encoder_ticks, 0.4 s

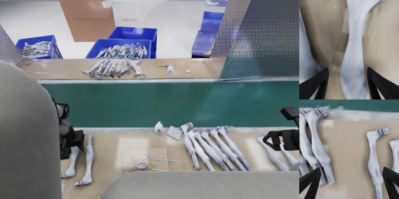R joints 42 50 55 -137 38 74 -29, 351 -433 162, 47 2 -88, 7 -100 1, 88. L joints -43 31 -67 -25 -107 -56 17, 373 405 24, -20 -6 -98, -19 98 -2, 54. Torso joints 698. Base. Camera 64 61 686, 69 0 -72, 0 -100 0
2523,2618,2671,485,2476,2885,1720,88,1557,2399,1281,1767,832,1409,2238,54,698,0,0,2048

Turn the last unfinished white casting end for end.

2523,2618,2671,485,2476,2885,1720,90,1563,2402,1284,1769,827,1404,2235,55,698,0,0,2048
